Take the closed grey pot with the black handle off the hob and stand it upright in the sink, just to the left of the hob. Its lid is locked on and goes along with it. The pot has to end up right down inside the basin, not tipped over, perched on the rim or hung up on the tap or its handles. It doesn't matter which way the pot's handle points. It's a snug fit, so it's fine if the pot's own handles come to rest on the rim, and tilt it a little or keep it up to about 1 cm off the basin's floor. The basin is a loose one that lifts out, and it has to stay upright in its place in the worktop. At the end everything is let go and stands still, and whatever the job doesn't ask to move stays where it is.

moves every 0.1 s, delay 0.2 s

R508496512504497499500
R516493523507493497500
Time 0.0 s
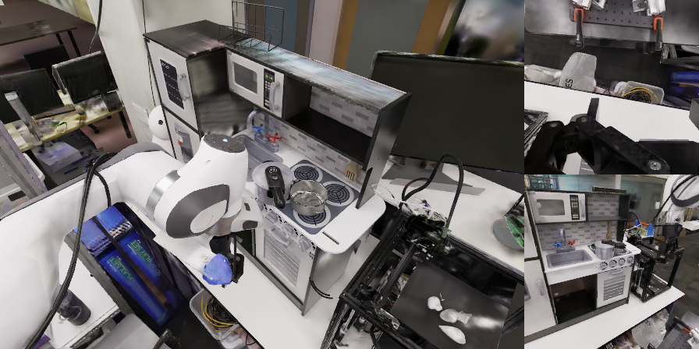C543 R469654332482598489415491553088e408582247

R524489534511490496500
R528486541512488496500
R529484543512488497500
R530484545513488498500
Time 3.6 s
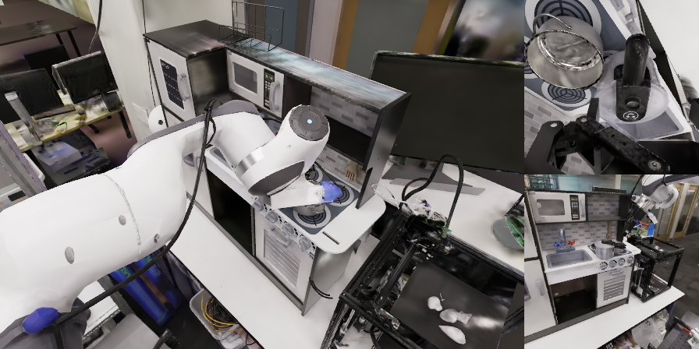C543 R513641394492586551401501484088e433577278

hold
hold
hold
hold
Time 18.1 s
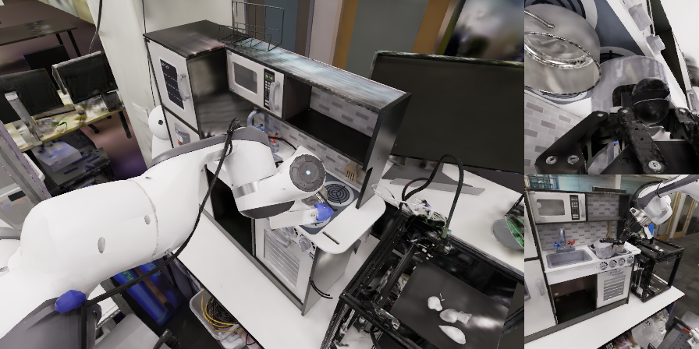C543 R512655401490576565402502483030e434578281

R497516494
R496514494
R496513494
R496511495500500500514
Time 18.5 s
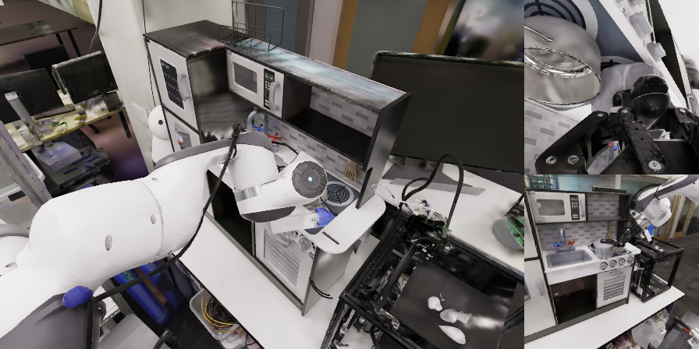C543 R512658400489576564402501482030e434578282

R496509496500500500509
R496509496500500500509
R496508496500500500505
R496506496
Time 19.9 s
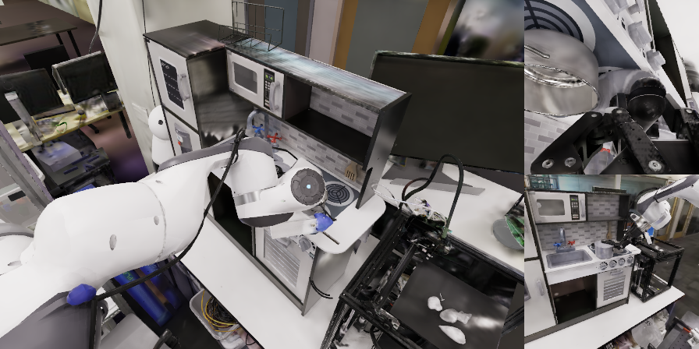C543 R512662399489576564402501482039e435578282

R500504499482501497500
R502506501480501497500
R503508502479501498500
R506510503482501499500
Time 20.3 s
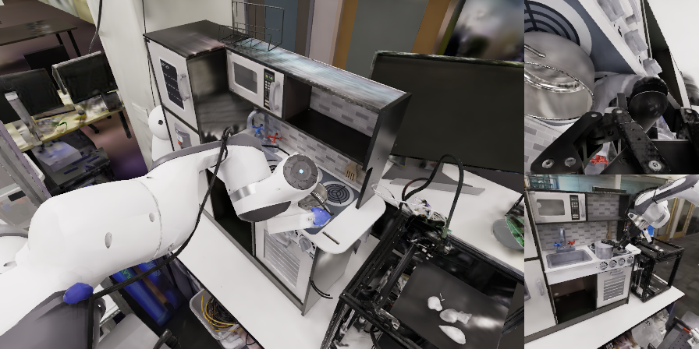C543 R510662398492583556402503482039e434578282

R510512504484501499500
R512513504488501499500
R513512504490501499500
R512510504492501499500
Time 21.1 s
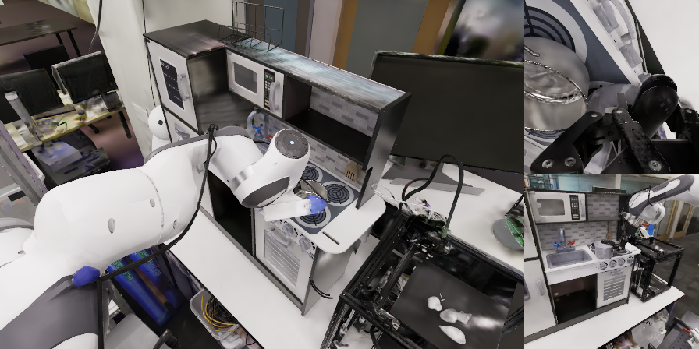C543 R509664398493590542402502481039e435579286

R509503503497501499500
R507501502
R504500500
R501498498
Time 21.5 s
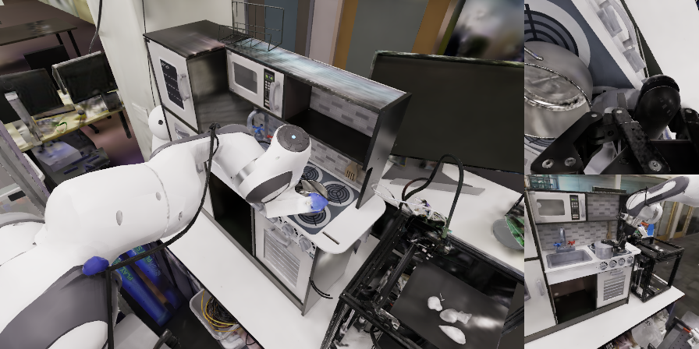C543 R511665399494592538402501482039e436579289

R499497497
R498498497
R497498498
R497498498
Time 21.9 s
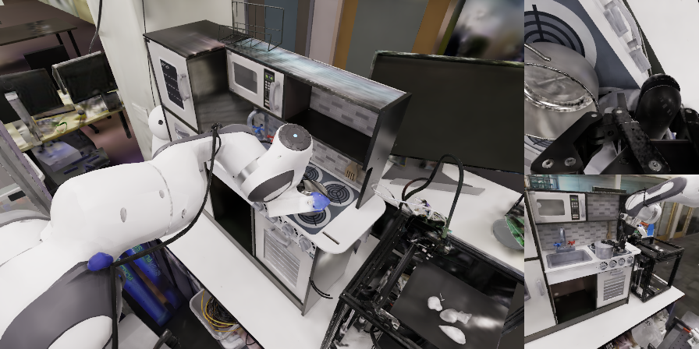C543 R512666400495592538402501482039e436580290

R497498498
R497498498
R497498498
R497498498
R497498498
R497499498
R497500498
R497501498
R498502498
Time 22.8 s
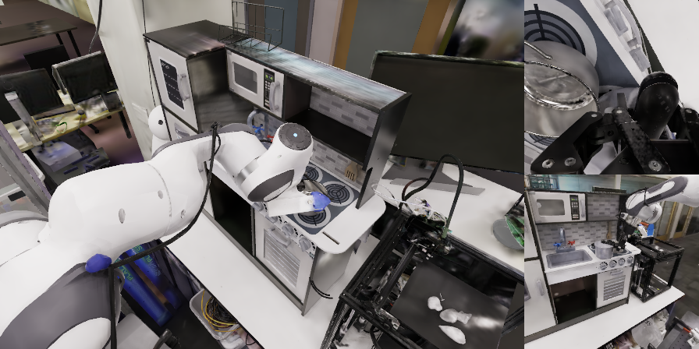C543 R512665399495592538402502482039e436579289

R498502499
hold
hold
hold
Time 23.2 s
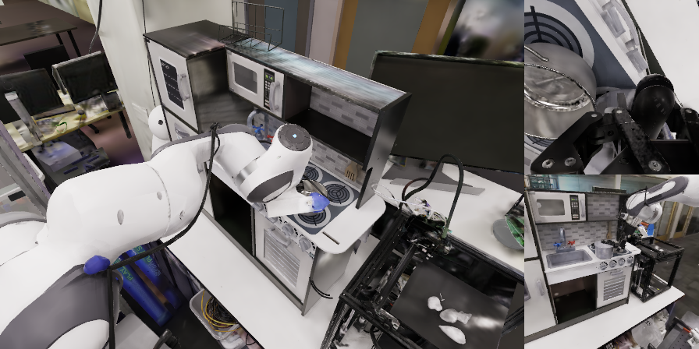C543 R511665399494592538402501482039e436579289

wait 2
R501500504
R501500507
R500501509
R501501511
R502501513
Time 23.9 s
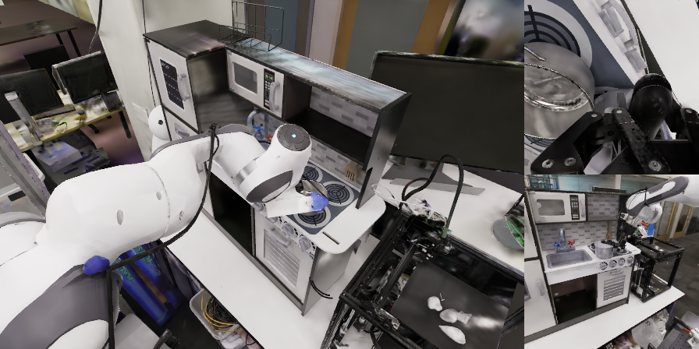C543 R511665399494592538402501482039e436579289

R503501513
R504501513
R505501512
R505501511
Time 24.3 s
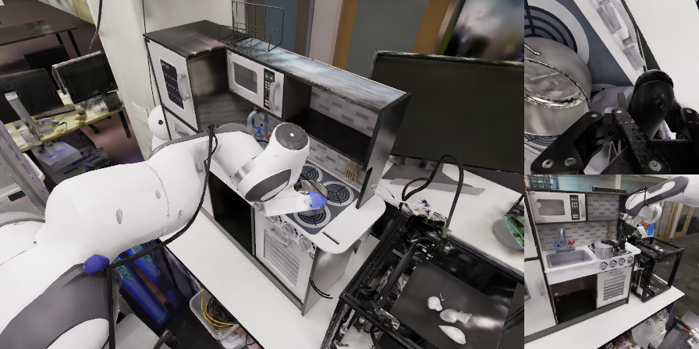C543 R510665400494592538402501481039e436579289

R506501511
R506501511
R506502511
R505503509
R504504507
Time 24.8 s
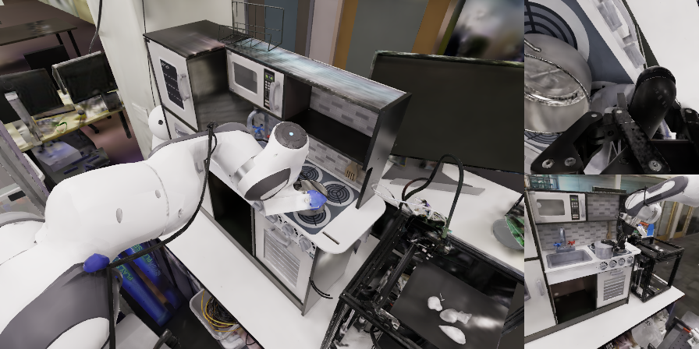C543 R510664401494592538402502481039e436579289

R503503505
R502501502
hold
R499498499
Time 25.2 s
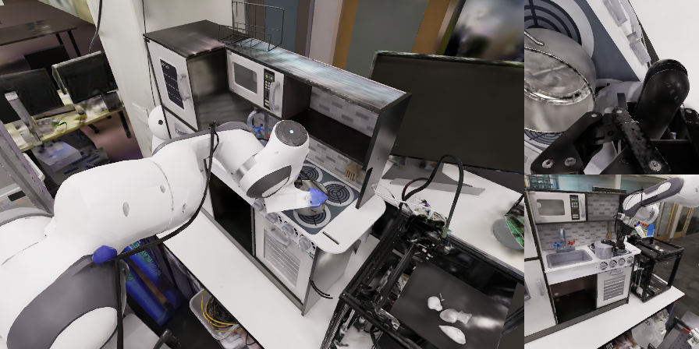C543 R511666403495592538402502482039e437580292

R499498498
R499498498
R498498498
R498498498
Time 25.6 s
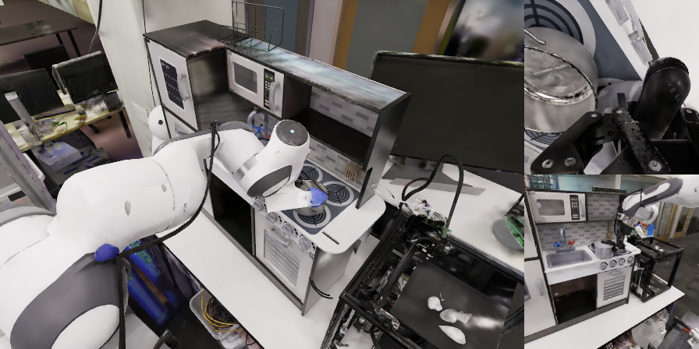C543 R511666403495592538402502482039e437580292

R498499498
R498499498
R498499498
R498499498
R498499498
R498499498
R498499498
R498499498
R498499498
R498500498
R498500498
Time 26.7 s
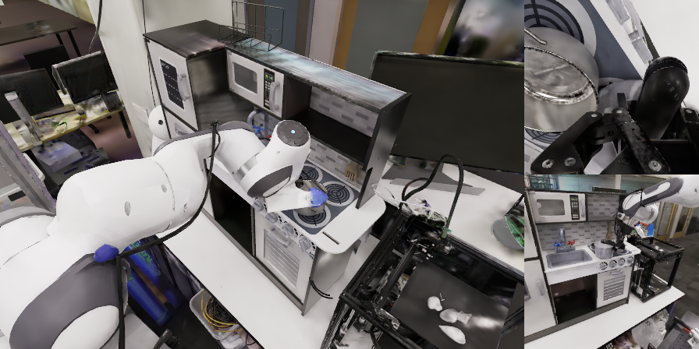C543 R511665403495592538402502482039e437580292

R498501498
R498501498
R498501498
R498501498
hold
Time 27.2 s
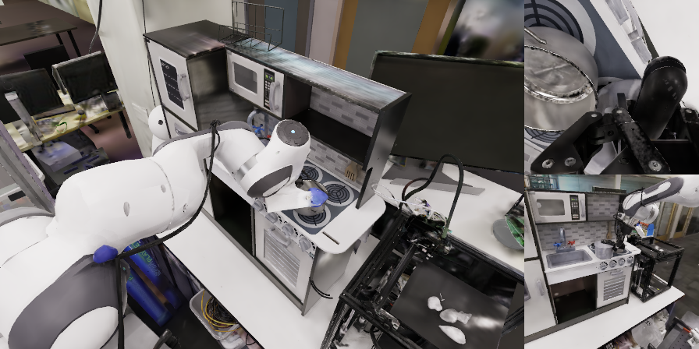C543 R511665403495592538402502482039e437580292

hold
hold
hold
hold
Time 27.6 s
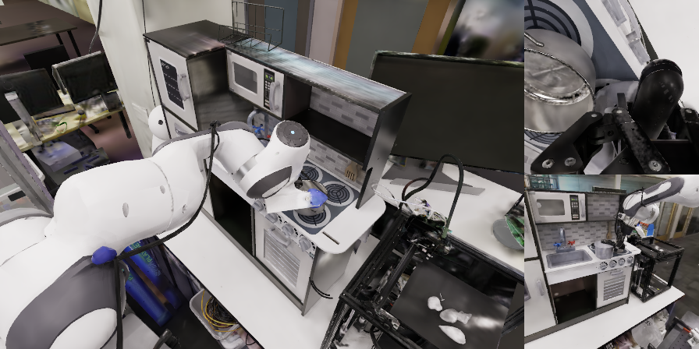C543 R511665403494592538402501482039e437580291

hold
R501500501500500500461
R501500501500500500461
R501500501500500500462
R501500501500500500469
R501500501500500500469
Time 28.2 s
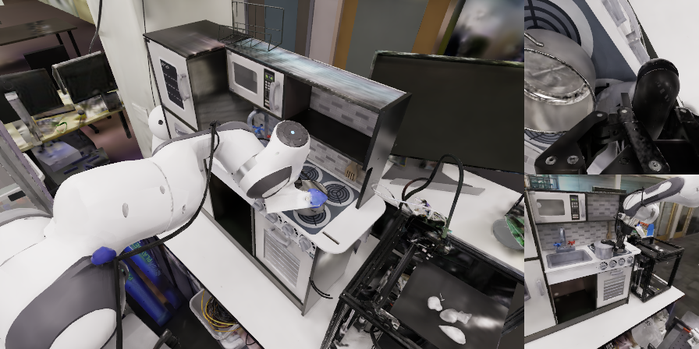C543 R511665403494592538402501482031e437580291

R501500501500500500469
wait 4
R501496501
R500492501
R499486502
R499480503
R499478504
R499478504
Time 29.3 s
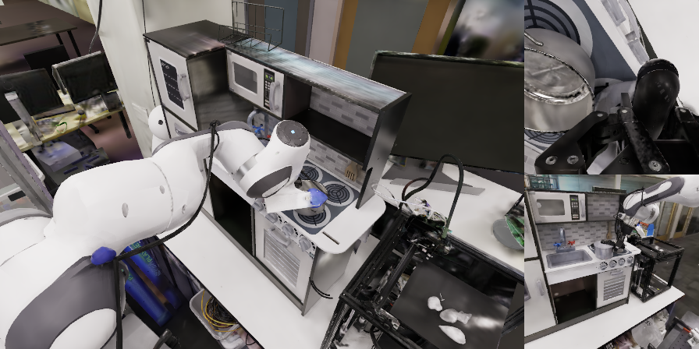C543 R510665403494592538402501482031e437580291

R499482503
R500486502
R500490501
R501492501
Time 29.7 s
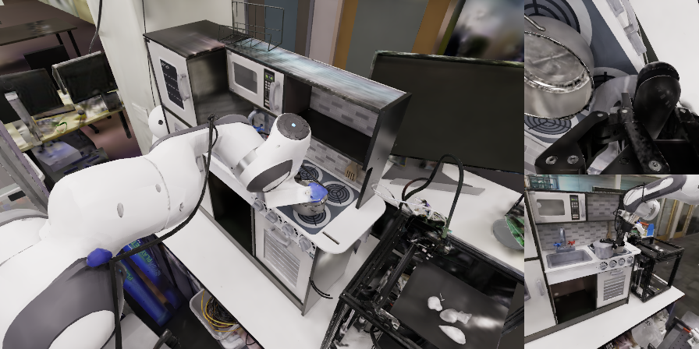C543 R510661404493592539402501480031e436580291

R501492500
R502492500
R502492500
R502493500
R501495499
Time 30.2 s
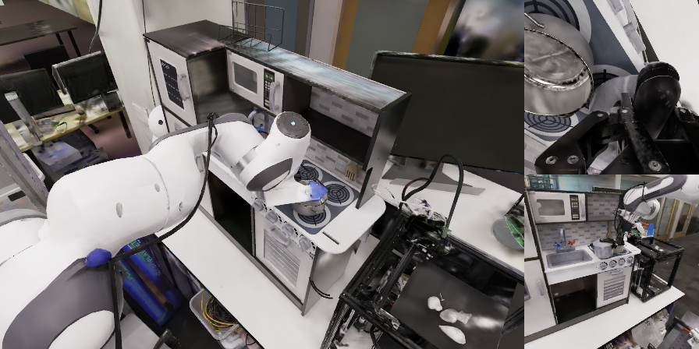C543 R509660404493592539402501481031e436580291

R501498499
hold
hold
hold
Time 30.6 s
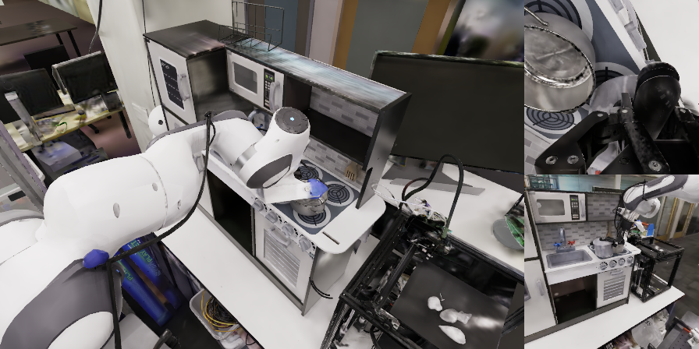C543 R510658404494592539402501482031e436580290

hold
R497501510500499500490
R494502519501498501490
R491502533502498501490
R489503545503497501490
R492505546503498501490
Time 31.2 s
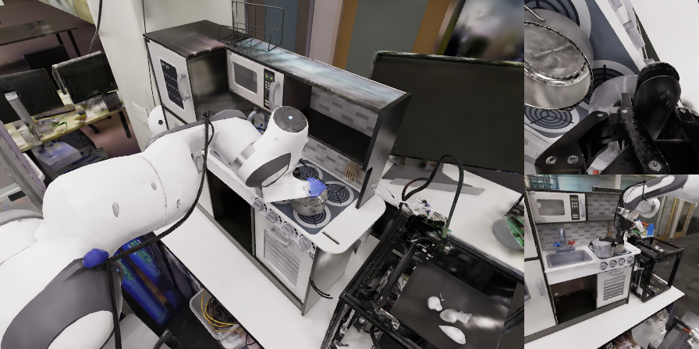C543 R508658405494592539402501481031e436580291

R493507552504498502490
R495508555504498502490
R496508556505498502490
R495508558505497502490
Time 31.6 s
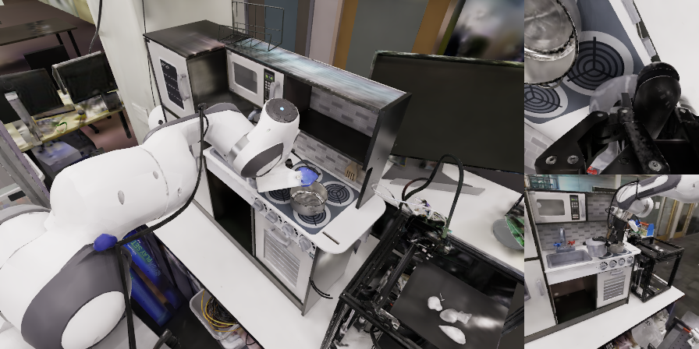C543 R504657415492591540403501478031e437581295

R493508560505497502490
R496507549505498501490
R496508544504498501490
R495508540504499501490
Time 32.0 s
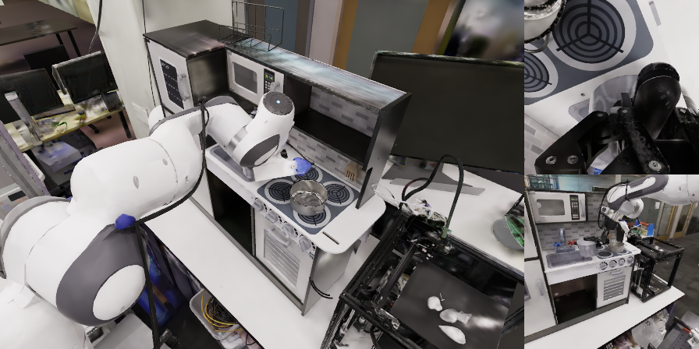C543 R500658428490590542403501475031e438584303

R493508539503499501490
R491509539503499501490
R490514538503499501490
R491518537
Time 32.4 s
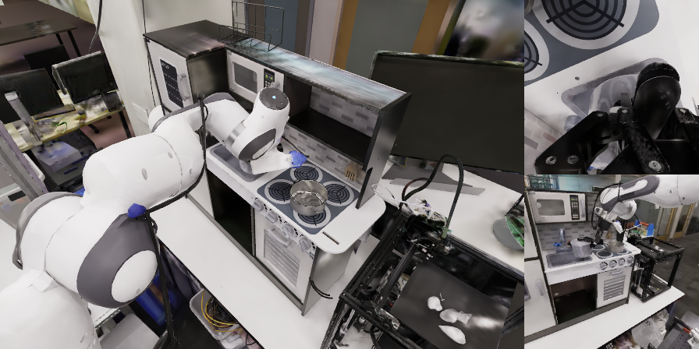C543 R497659436489590543404501473031e439587309

R496524532502499501490
R500528528
R501531528502499501490
R501532529502498501490
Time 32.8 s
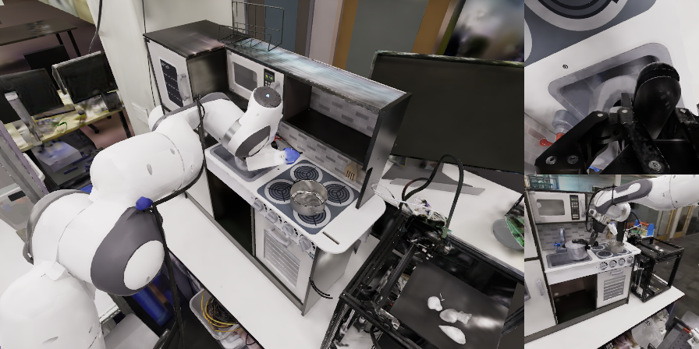C543 R493662442488590542404501471031e440590313

R499531530502498500490
R499529530503497500490
R499524527503497500490
R501522523503498500490
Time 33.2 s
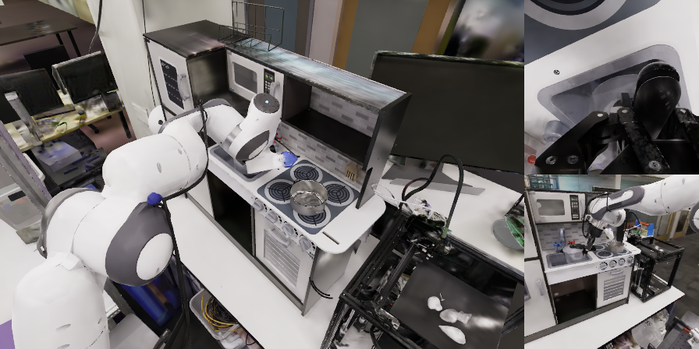C543 R492670446487591540405500470031e441593318

R502520520503498500490
R503519517503498500490
R502516516503498500490
R502516515503498500490
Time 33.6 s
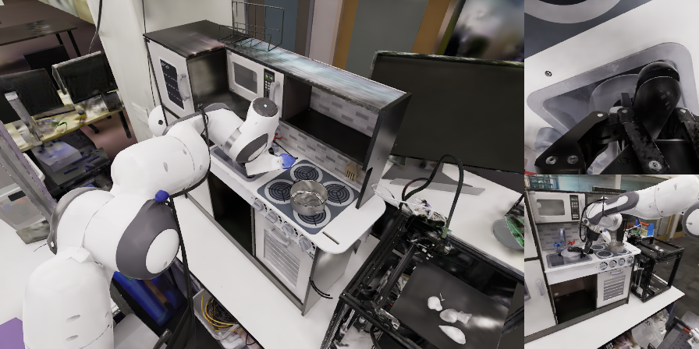C543 R491675449487591540405500469031e442596321

R502515515503499500490
R503516515503499500490
R503517515503499500490
R503515514504499500490
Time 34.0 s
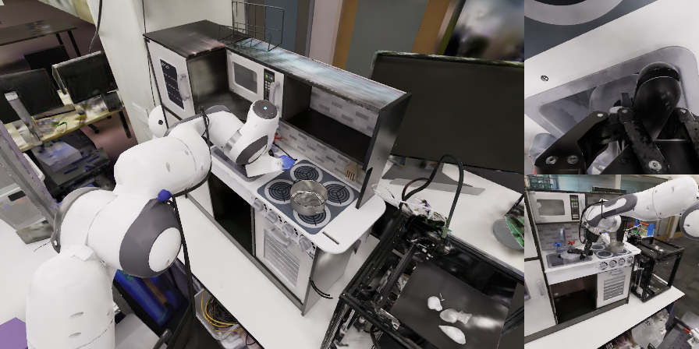C543 R491677449487591539405500468031e442597322

R502512514504499500490
R502510513504498500490
R502509512503498500490
R502508512503499500490
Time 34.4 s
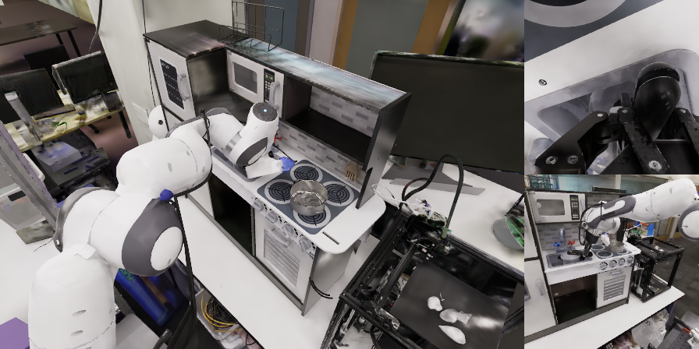C543 R491679450487591539405500468031e442597323

R502508512503499500490
R503508511503499500490
R503506508
R502504504
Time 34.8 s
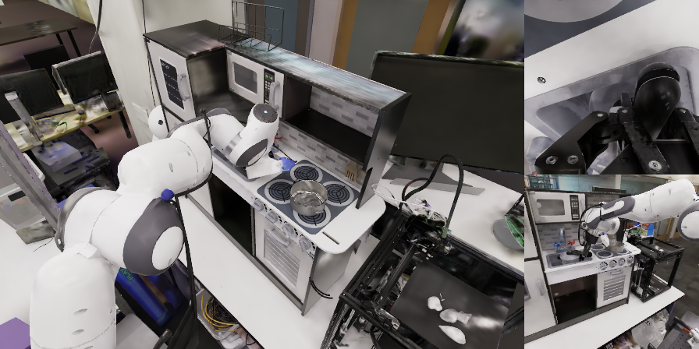C543 R491680451486590541405500468031e442598324

R501503501
R501503499
R501503498
R501503498
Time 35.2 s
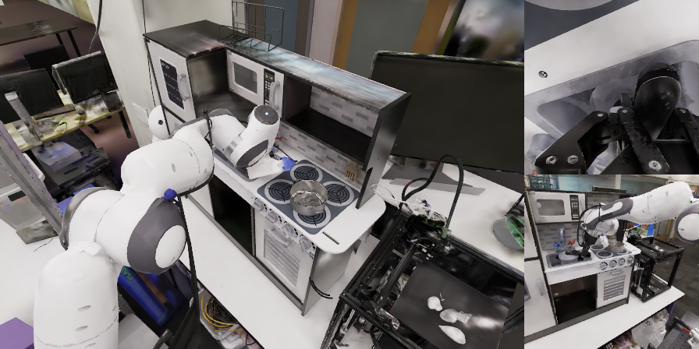C543 R492681453486590542406501467031e443599325

R501503498
R501503498
R501503498
R501503498
R501503498
R501503498
R500503498499500500514
R500503497499500500513
R500503498499500500513
R500502498499500500510
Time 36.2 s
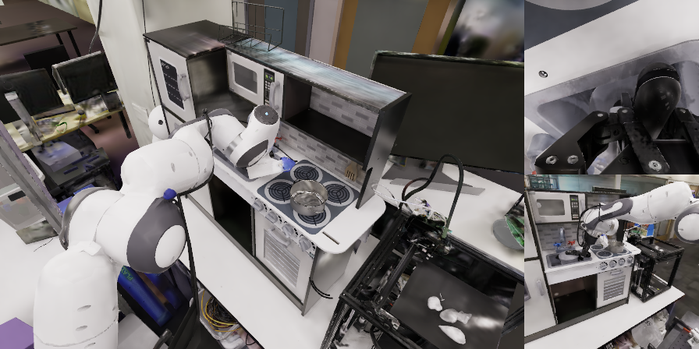C543 R492681454486590542406501467032e443599325

R498498499
R497492500
R497490500
R498491500
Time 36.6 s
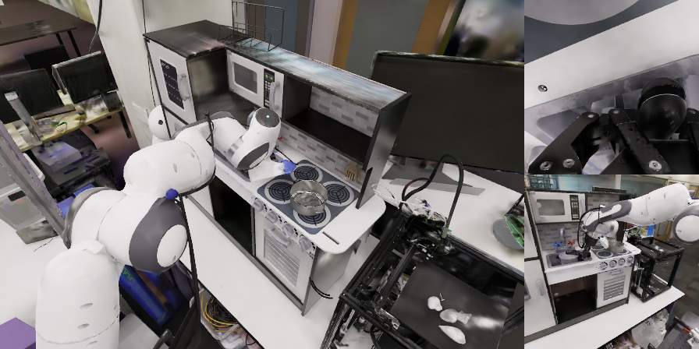C543 R492684453486590541406501467044e443600326

R498493499
R498495497
R498497497
R499492494
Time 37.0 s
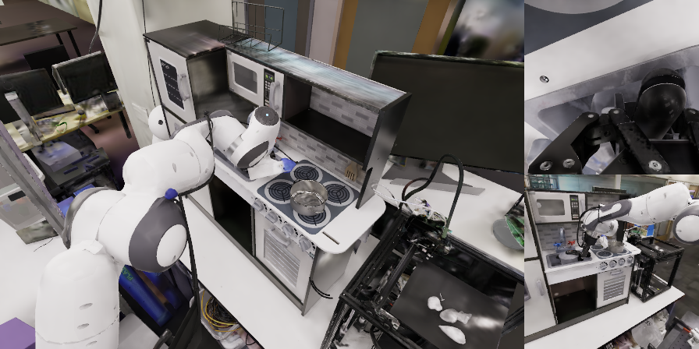C543 R492682454487590542406501467044e443600326

R500488491
R501479486
R504471481
R506463476499501501527
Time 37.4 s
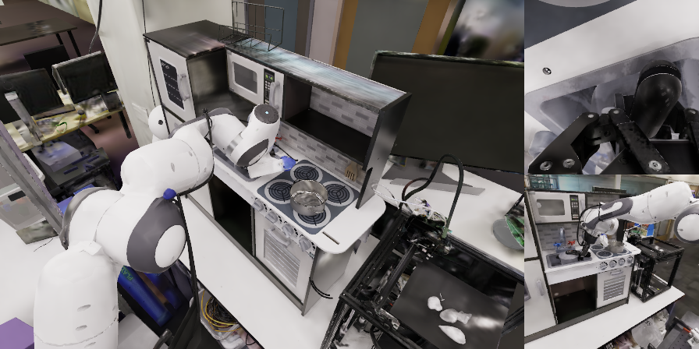C543 R492679454487590542406502467044e443599325

R508458472498501500527
R508460472498501500540
R506464473498501500532
R504476478498501501520
